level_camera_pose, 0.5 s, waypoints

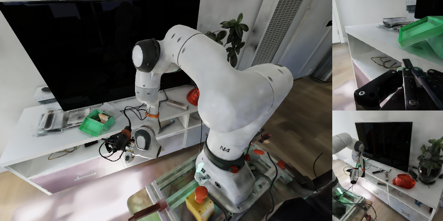R -366 705 496, -95 9 29, 29 1 96, 0. Camera 898, 0 68 73, 100 0 0
R408676374405509529529501596000

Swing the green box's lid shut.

R409676374405509529529501596000
